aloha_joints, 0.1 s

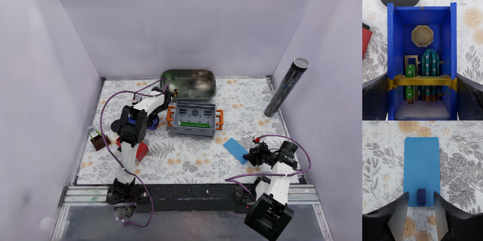R joints -35 43 21 -44 -54 -60, 183 -286 69, 65 53 -54, 63 -78 0, 40. L joints -23 128 103 -78 -47 -105, 398 249 63, 13 73 -67, 98 -21 -4, 82. Camera -196 38 975, 54 1 -84, 0 -100 -1
[-0.398, 2.229, 1.793, -1.363, -0.816, -1.825, 0.87, -0.604, 0.745, 0.359, -0.767, -0.946, -1.055, 0.42]

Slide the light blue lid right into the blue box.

[-0.434, 2.027, 1.702, -1.332, -0.859, -1.668, 0.64, -0.604, 0.745, 0.359, -0.767, -0.946, -1.055, 0.43]
